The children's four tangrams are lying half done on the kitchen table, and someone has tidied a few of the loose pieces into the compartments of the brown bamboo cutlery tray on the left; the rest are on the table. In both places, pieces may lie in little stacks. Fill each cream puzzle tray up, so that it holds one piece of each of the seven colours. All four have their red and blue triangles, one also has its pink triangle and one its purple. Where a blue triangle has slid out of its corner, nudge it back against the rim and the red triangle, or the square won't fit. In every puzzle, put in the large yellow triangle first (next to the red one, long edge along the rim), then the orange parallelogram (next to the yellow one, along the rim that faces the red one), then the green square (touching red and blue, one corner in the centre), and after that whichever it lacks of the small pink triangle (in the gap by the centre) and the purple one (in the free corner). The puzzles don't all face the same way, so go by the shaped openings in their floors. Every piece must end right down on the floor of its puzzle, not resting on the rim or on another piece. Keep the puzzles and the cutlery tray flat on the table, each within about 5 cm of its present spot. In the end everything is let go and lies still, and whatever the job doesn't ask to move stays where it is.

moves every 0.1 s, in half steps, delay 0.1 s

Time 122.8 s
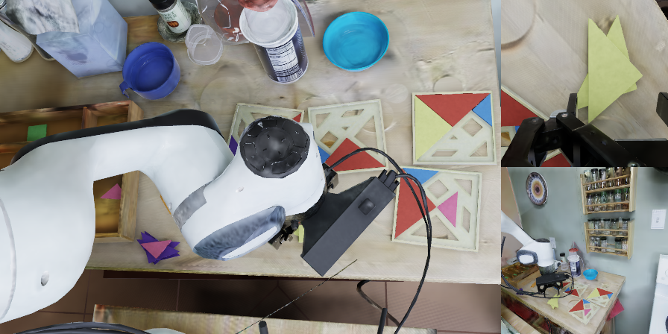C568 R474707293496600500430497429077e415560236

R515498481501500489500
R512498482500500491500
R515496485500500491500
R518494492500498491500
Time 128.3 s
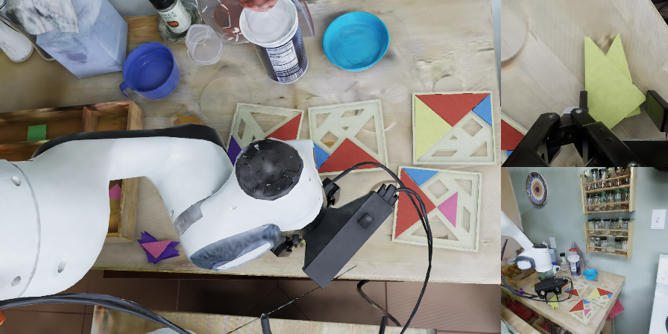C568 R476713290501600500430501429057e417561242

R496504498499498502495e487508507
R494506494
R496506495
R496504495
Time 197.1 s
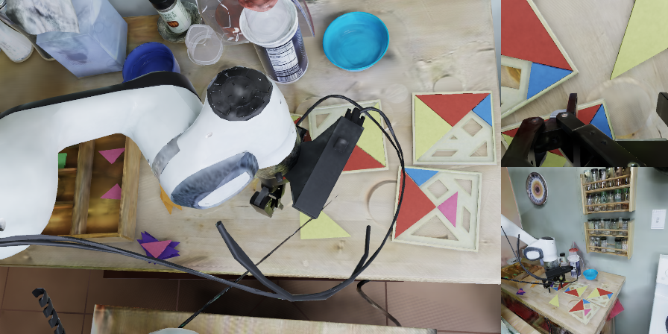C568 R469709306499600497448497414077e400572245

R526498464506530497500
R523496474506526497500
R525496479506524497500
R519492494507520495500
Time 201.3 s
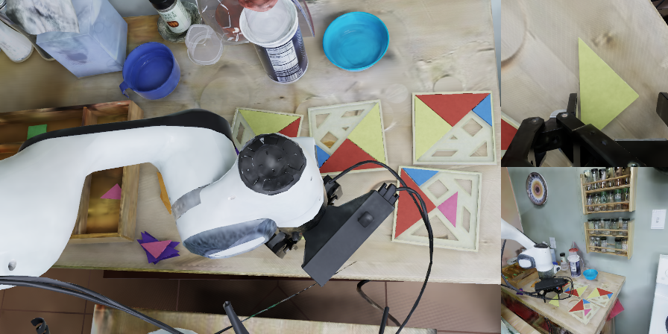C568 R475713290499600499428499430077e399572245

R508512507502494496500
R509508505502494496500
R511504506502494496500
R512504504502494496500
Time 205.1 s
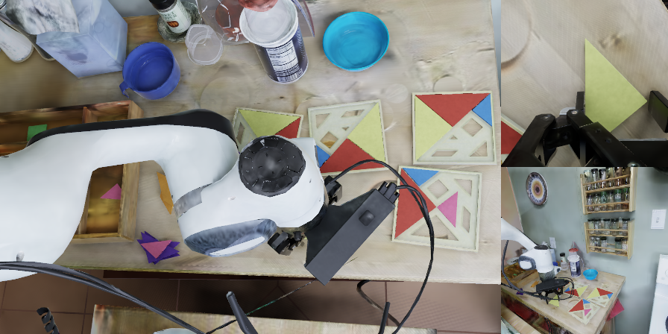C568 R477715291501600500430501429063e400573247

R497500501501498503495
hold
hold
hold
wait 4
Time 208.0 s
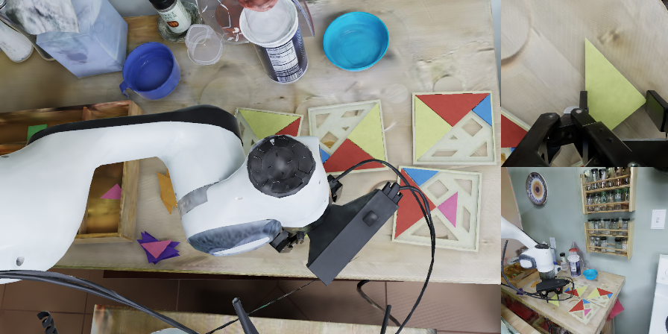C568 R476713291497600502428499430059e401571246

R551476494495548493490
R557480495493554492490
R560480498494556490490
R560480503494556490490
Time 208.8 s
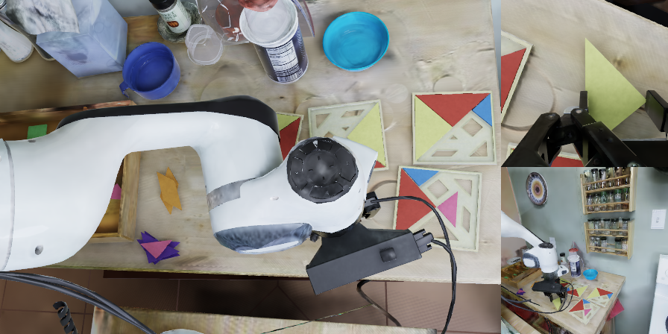C568 R486710290496600503404497474059e402573252

R551486502491558491490e473544538
R551486502491556491490
R548488503491556491490
R548490503491558491490
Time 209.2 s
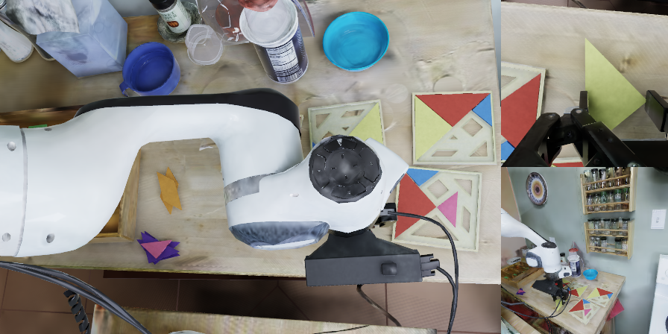C568 R492709290496600503400496502059e403575256

R546492502491558491490
R546494502491558491490
R545496501491558491490
R545496501490558493490
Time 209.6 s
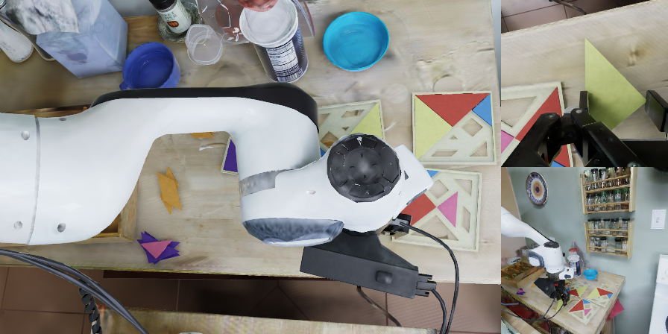C568 R496708289496600503405495529059e404577260

R545496501490558493490
R546498502490558493490
R546498502491558491490
R545498501491558491490
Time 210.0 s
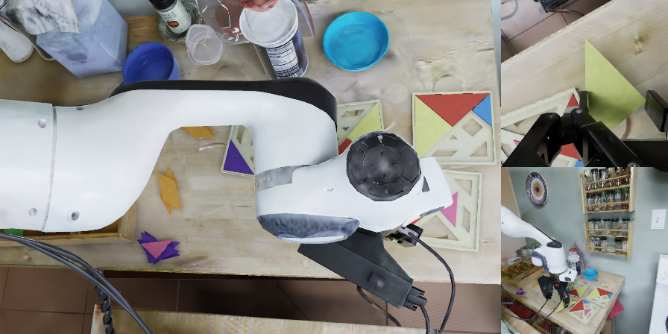C568 R501708289496600503416495555059e405579264

R543500500490558493490
R542500502490558493490
R545502501492558493490
R546502502492558493490
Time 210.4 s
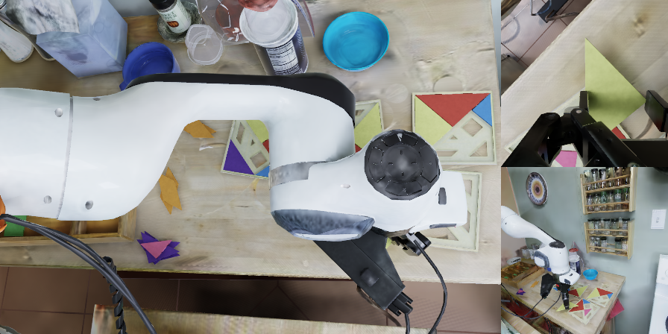C568 R505707289496600503435496576059e407581267

R545504501492558493490
R545504501490560493490
R545506501490560493490
R547506501489560494490
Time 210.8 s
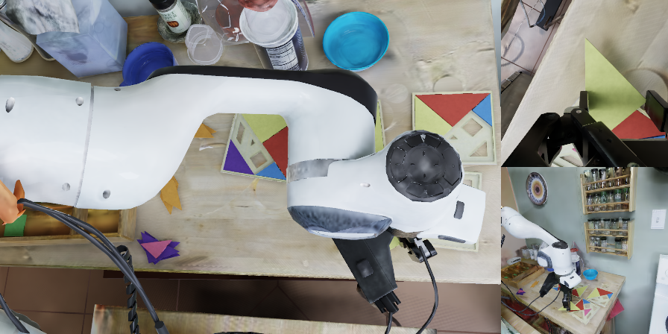C568 R510707289497600503458496591059e409583271

R548508499491558495490
R551508498491558495490
R553510499491558495490
R550510500491554495490
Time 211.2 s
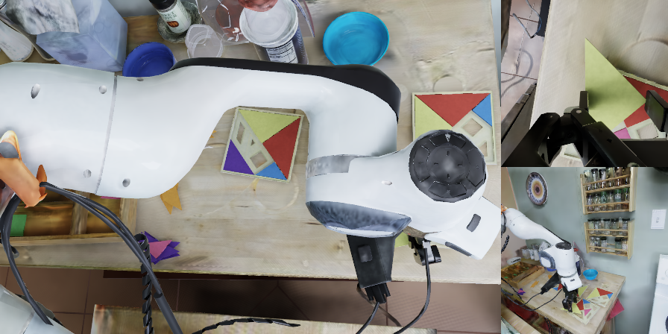C568 R515707288497600504482496598059e412586275

R541512499489544494490
R535514498489534494490
R530514498489528494490e504536530
R528516499491526495490e505536528
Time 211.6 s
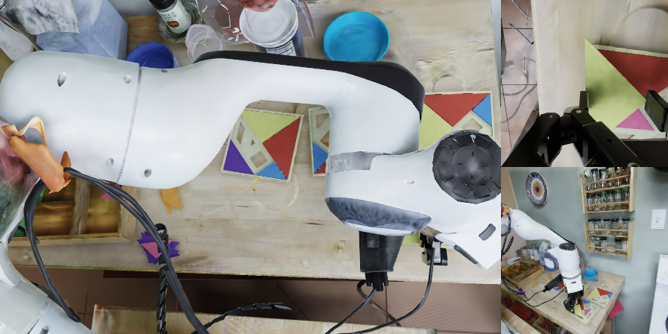C568 R521708288498600504505496600059e416588279

R528516499490524497490
R523514499491518495490
R519518499490514497490
R514522499490510497490
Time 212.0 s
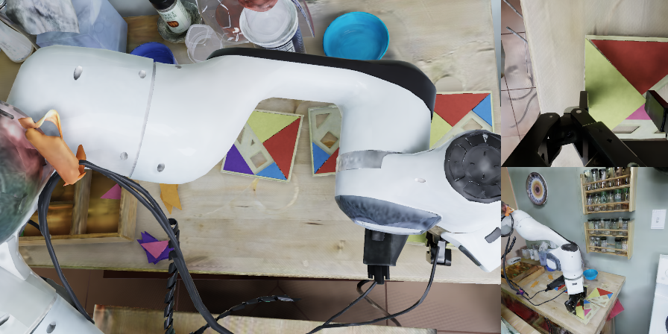C568 R524708288498600504514497599059e419589281

R513522498490506497490
R511518497491506495490
R509514496491506495490
R508512498491504495490
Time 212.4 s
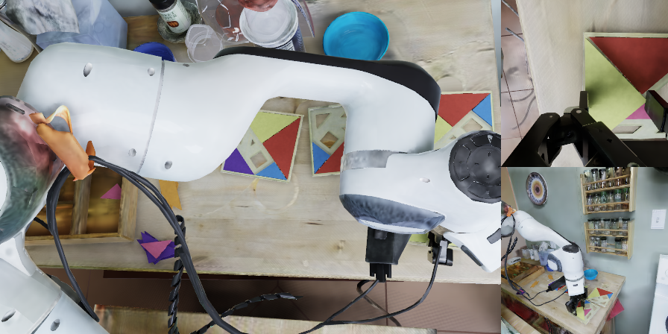C568 R525710288498600504515497599059e420590282

R506512497491504495490
R506512497491504495490
R506510497491504495490
R506508497493502496490
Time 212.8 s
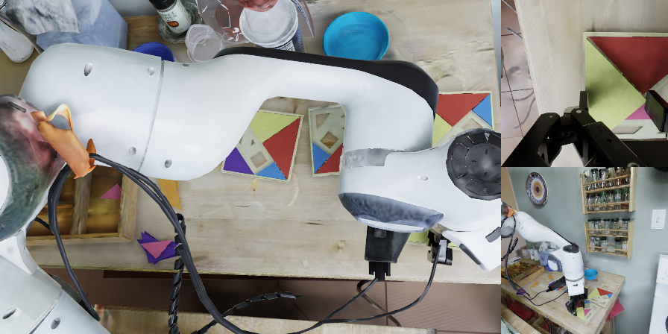C568 R525710288498600502516498599059e419591283

R505504498
hold
hold
R497498501
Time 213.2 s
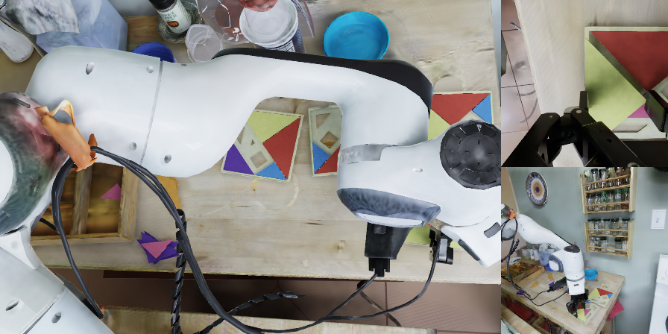C568 R526712288501600499517501599059e418594284

R496498503
R496498503
R496496503
R497496501
R497496501
R497496501
R497496501
R496502503
R495508502502502501490
R496510500
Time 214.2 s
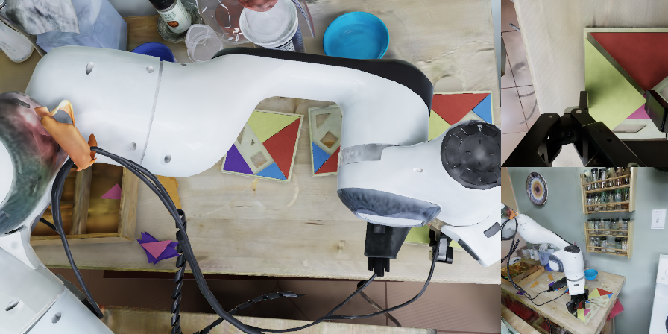C568 R526711288500600499517501599059e418594284

R496512498
R496516498
R495516497
R496514495
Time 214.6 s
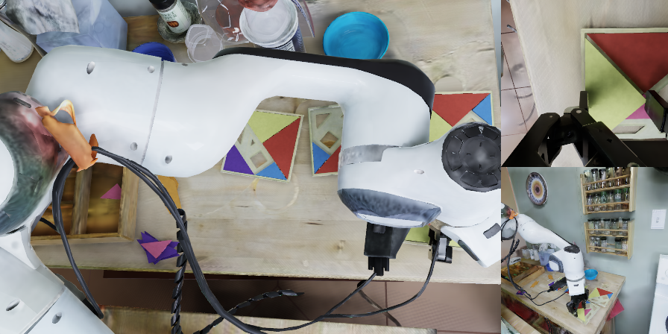C568 R526712289500600500518500598059e418594284

R497512496
R497510496
R497510496
R497510496
R499510497
R502506496
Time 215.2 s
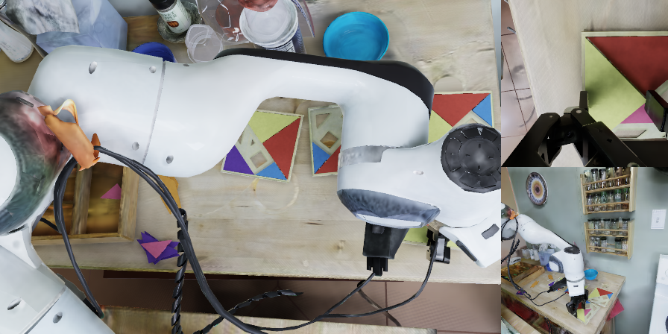C568 R525713289499600500518500598059e419594284

R504502497
R505500498
R505500498
hold
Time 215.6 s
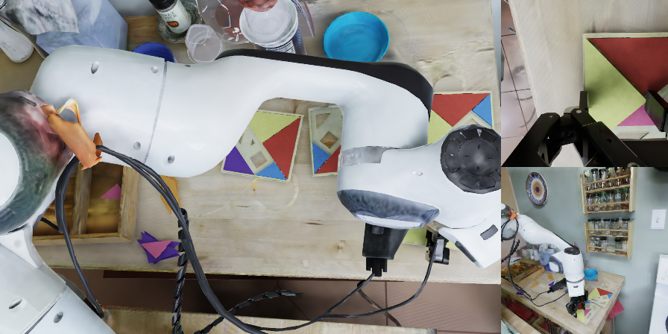C568 R525713288499600500518500598059e419594284

hold
hold
hold
hold
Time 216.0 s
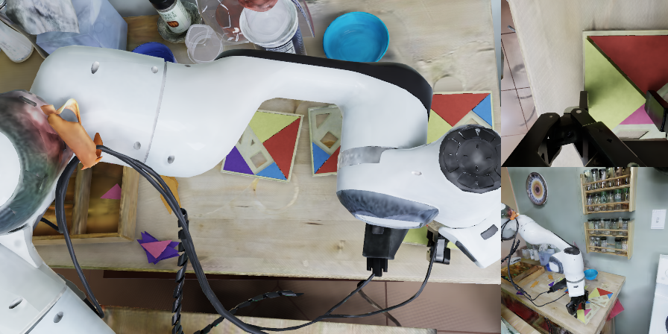C568 R525713288500600500518500598059e419594284

R498502499500500500514
R498504499
R498504499
R499502497500500500496
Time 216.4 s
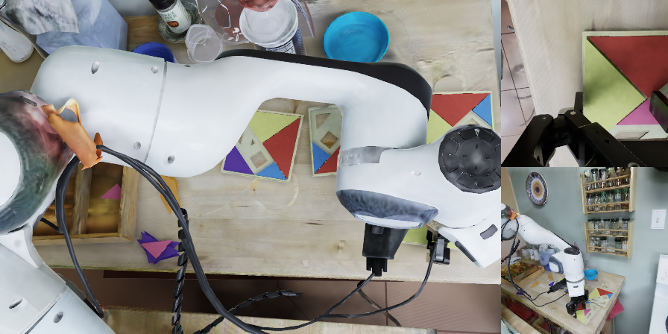C568 R525714288500600500518500598070e419594285

R499502497500500500490
R501500498500500500493
hold
hold
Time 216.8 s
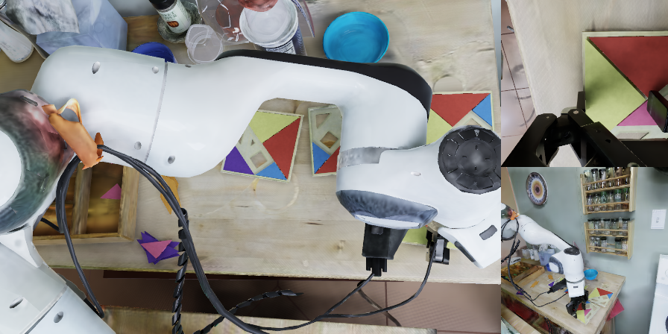C568 R525714288500600500518500598063e419594285

R500500500
R501500503
R502500505
R502500508
R501500510
R502500513
R502500513
R502500513
R503500511
R503502511
R504502509
R504504505
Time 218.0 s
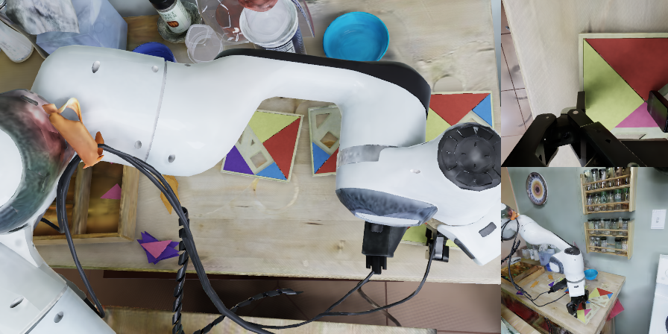C568 R525714289500600500518500598063e419594285

R504502502
hold
hold
hold
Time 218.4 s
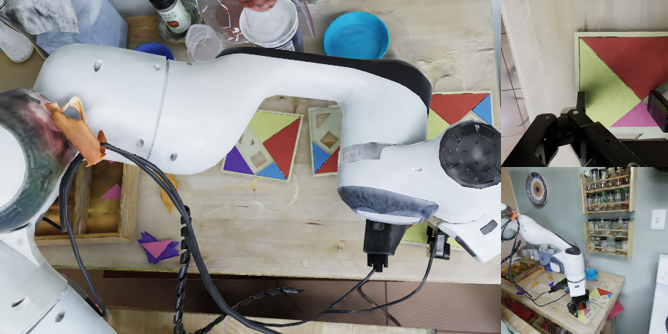C568 R525714290500600500518500598063e419594285

hold
hold
hold
hold
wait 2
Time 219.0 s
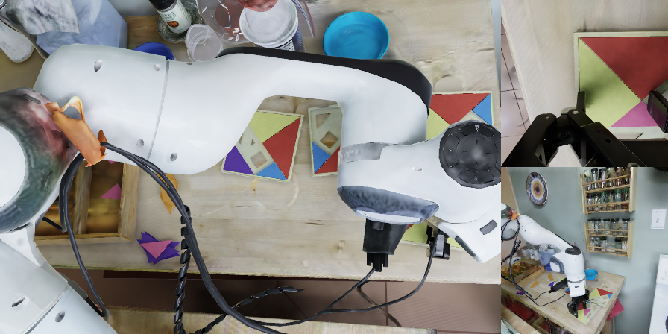C568 R525714290500600500518500598063e419595285

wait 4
R499494497
R499486497
R490476501500500500484
R484468505500500500484
R459466517499504502487
R435466524499506502500
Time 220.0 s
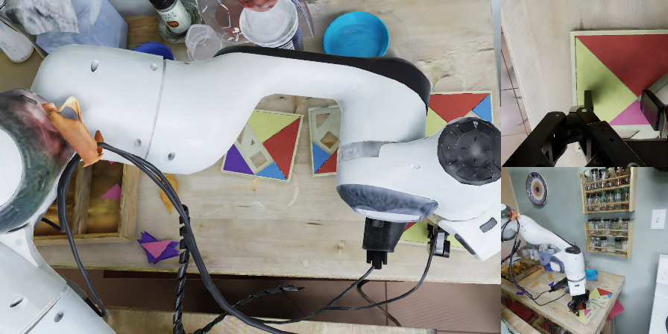C568 R526713291501600500519499598049e418595284

R412468528498508504500
R400472530498510504500
R406476522498510504500
R407476520500514504500
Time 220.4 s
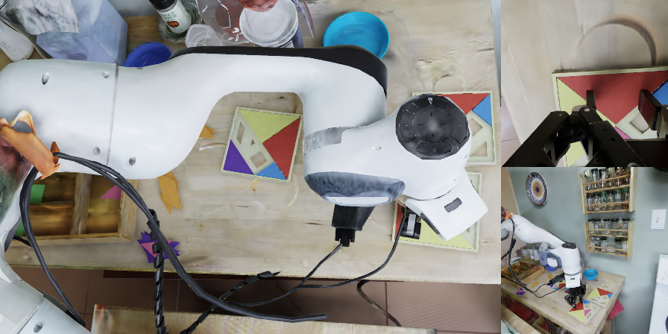C568 R516711298502600500523499597047e409594279

R410476520500516504500
R408476523500518504500
R429478514500512504500
R428478516500514504500
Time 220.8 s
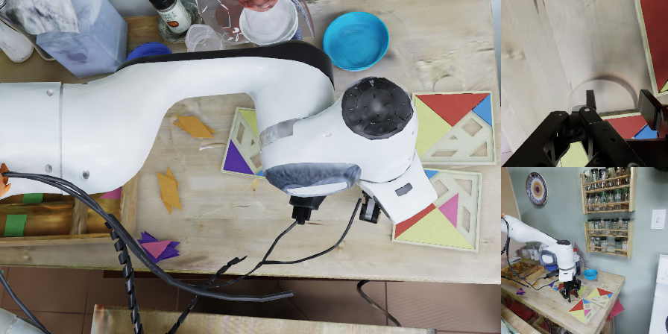C568 R503710304502600500530499595047e399593272

R425478517500516504500
R415476522500518504500
R431478515498514504500
R428478516498514504500e464488444
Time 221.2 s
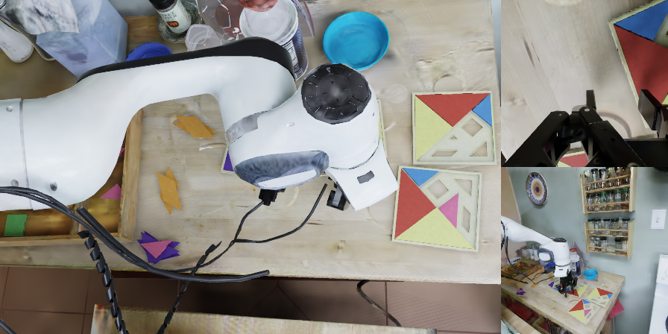C568 R493709309501600501538499593047e393593266

R425478517498518504500e464490444
R416478521498520504500
R432478513498516504500
R428478516497516505500
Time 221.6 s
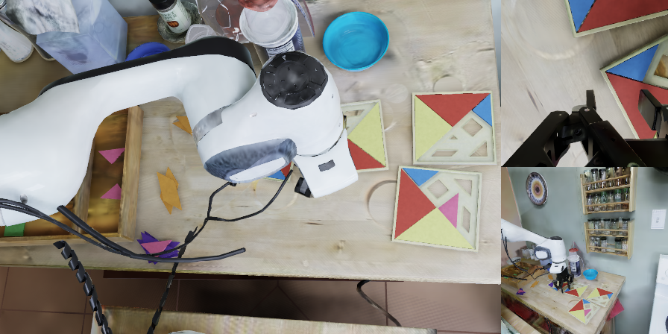C568 R483709314502600501546498589047e387593259

R426478519497518505500
R417478528497520505500
R434478521498514504500
R430480524498514504500
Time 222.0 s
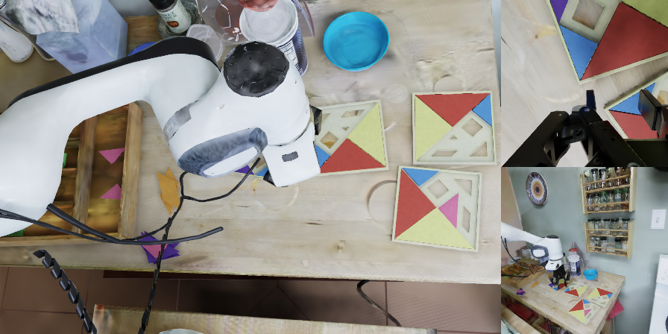C568 R473708317501600501553499585047e384594254

R428482525496516503500
R418482531496520503500
R433484523496514503500
R431486522496514503500
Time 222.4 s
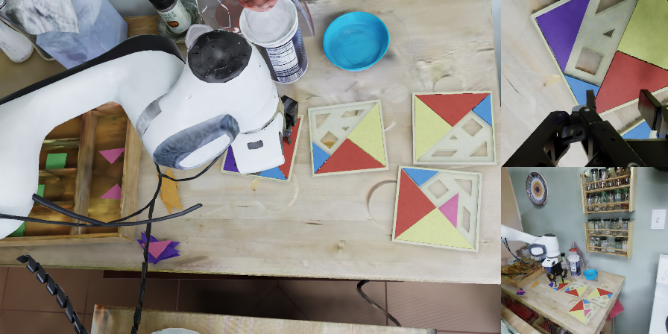C568 R462708323501600502561498579047e380595248

R426490524496514503500
R416490530496518503500
R409492535496518503500
R406492536496518503500
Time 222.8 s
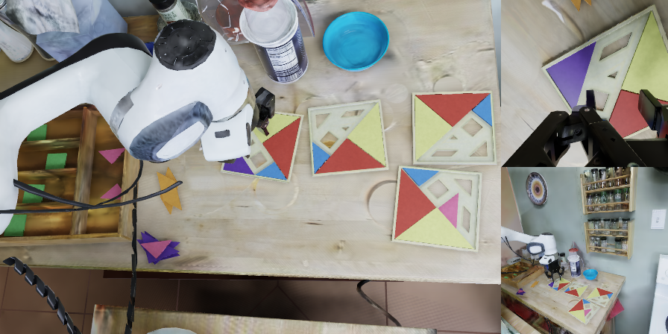C568 R451707329500600502568498574047e378597244

R419492529495514502500
R420490530496512500500
R424490527496512500500
R439490520496510500500e498496487
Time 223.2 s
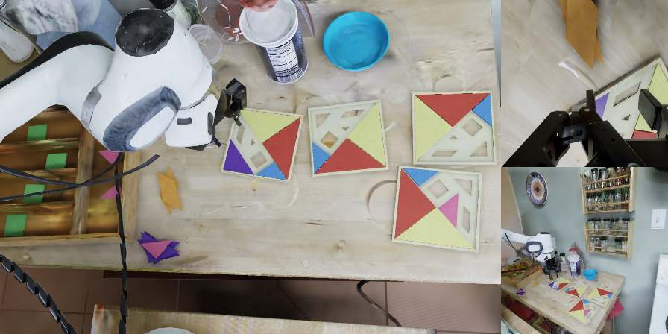C568 R439708335500600502573498568047e375599241

R446490516495508502500e500494491
R452488513495506502500
R458488511496504503500
R468488505
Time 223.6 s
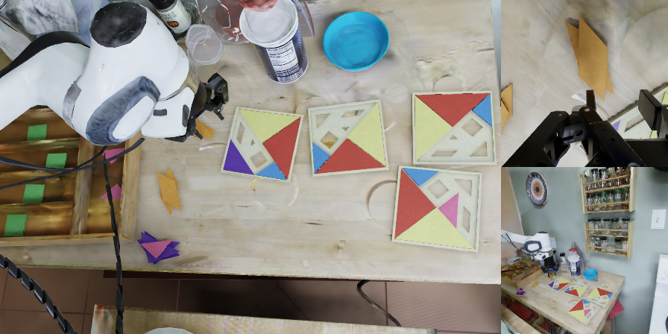C568 R431708339501600502576498564047e375600240

R470488502495502502500
R473488499
R473488499
R473488499495502502500
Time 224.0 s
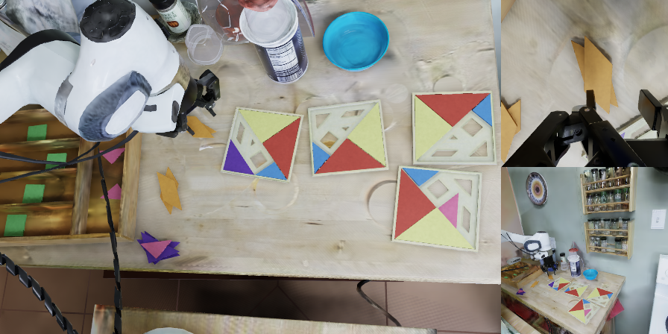C568 R428708341500600502577498563047e374600240

R479488498
R480488496
R479488498
R480488496
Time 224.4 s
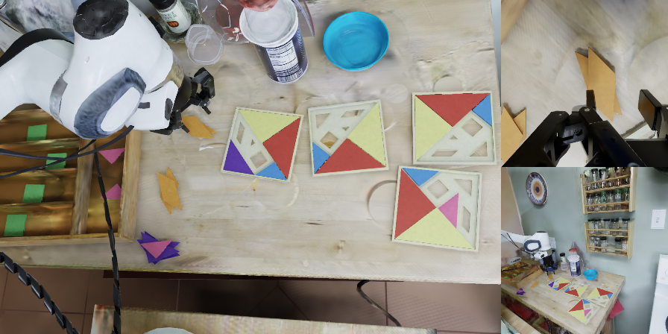C568 R425708342500600502578499562047e374601240

R483488493
R489488492
R492488489
R492488489
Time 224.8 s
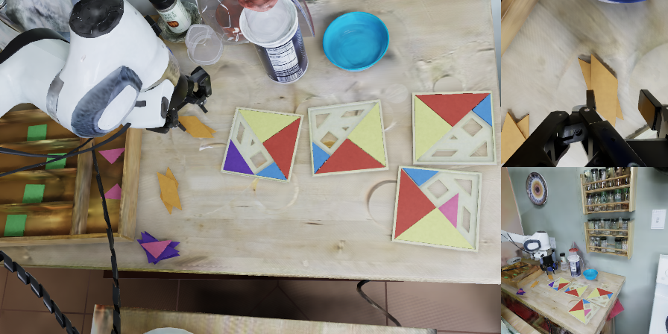C568 R424708343500600502578499562047e374601240

R493488492
R494486494
R496488495
R497490496
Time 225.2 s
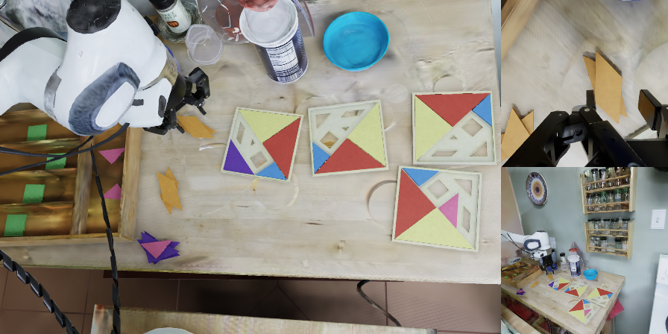C568 R423707342500600500578500563047e374601240

R497496496
hold
hold
hold
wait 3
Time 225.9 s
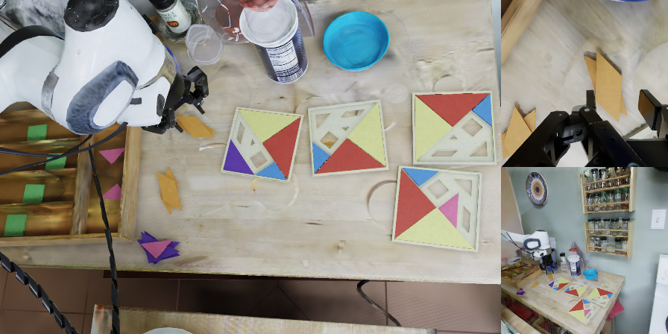C568 R423706342500600500578500563047e374601240

hold
hold
hold
hold
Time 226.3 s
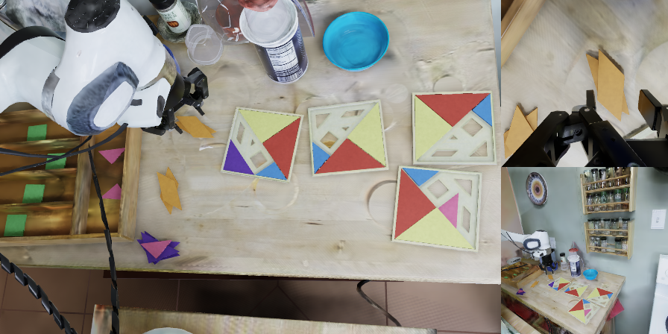C568 R423707341499600499578501562047e374600240

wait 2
Re513476505
Re529452509
Re546428516
R496502503e559414521
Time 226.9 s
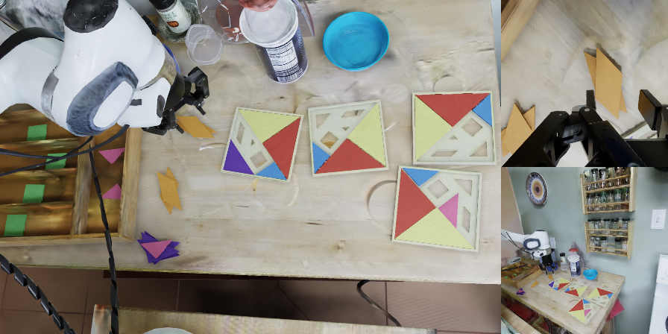C568 R424706341501600500578499563047e376597240

R494502503e570408526
R495500504e577410530
R496498503e581414528
Re582422526
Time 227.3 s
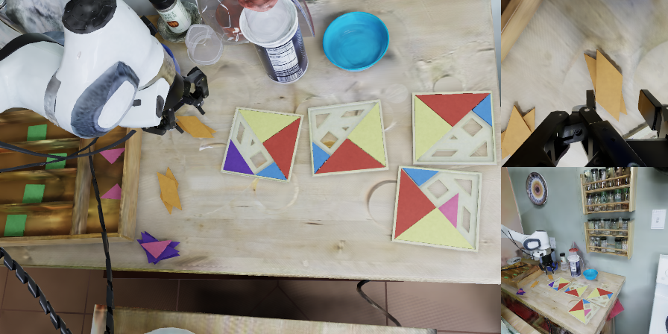C568 R423707342501600500578499563047e384586243

Re579430522
R500504496e577438521
R503506495e577446521
R506506494e579452522
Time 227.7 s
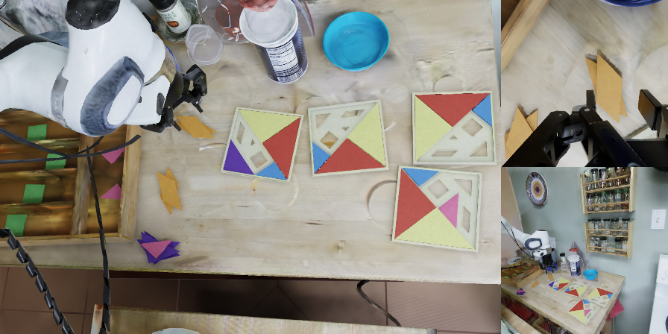C568 R422706342498600500578501563047e397575247

R507506495e581456523
R506504497e585460523
R506502497e590462523
R504502497e592466523
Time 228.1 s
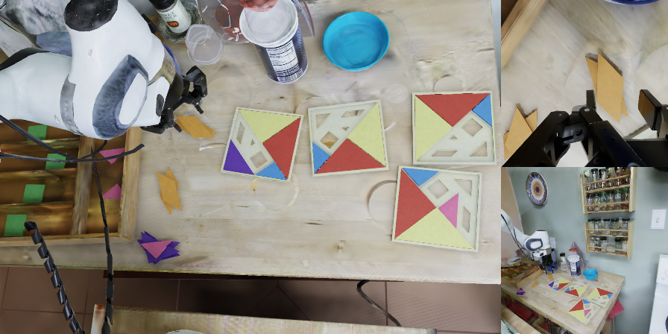C568 R422706342499600500578500563047e409568250

R504502497e595470522
R503502495e596474520
R503502495e596480520
R506504494
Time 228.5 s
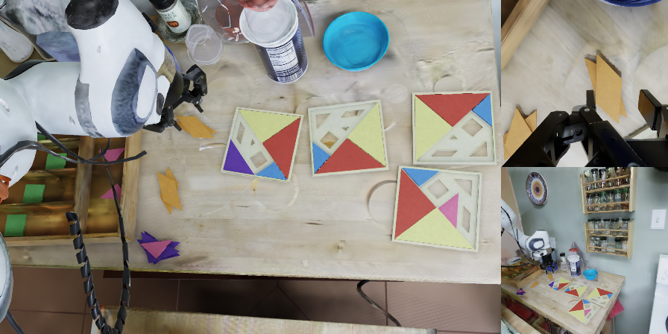C568 R422706342499600500578501563047e422564253

R506506494
R504510493
R500514496
R499514497
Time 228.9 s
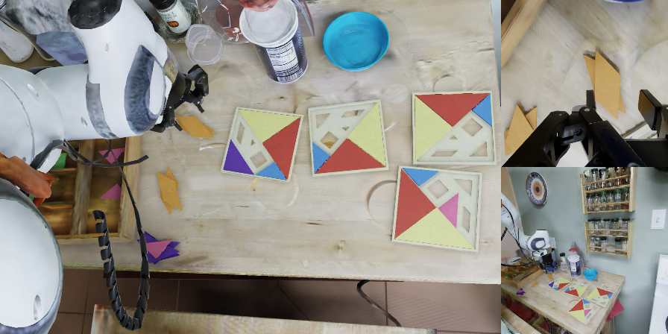C568 R423705342498600501578501562047e430562254

R504510502
R507508504
R508506507
R504504505
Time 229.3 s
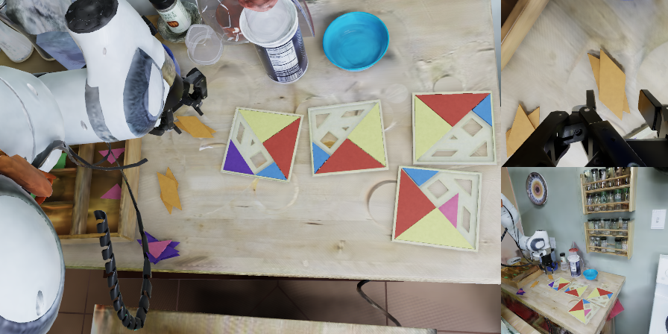C568 R423706341499600500578501563047e430562254

R502504505
R499502506
R497500505
R497498505
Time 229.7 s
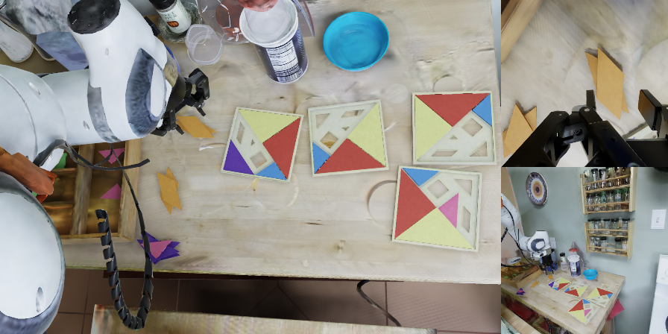C568 R423707341500600500578500562047e430562254

R498498504
hold
hold
hold
